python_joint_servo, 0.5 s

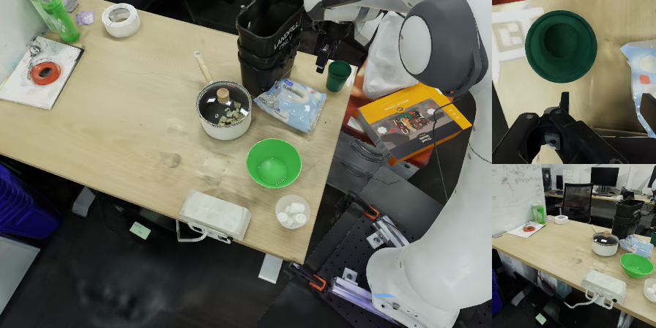R joints -27 31 -12 -103 13 129 -59, 509 -380 120, -2 9 -100, -21 97 9, 72. Camera 212 314 865, 30 -33 -90, -75 -67 -1
arm.servo_j([-0.475, 0.547, -0.204, -1.801, 0.220, 2.252, -1.030])
arm.gripper.move(0.072)

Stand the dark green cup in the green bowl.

arm.servo_j([-0.427, 0.439, -0.260, -2.061, 0.122, 2.535, -0.994])
arm.gripper.move(0.038)
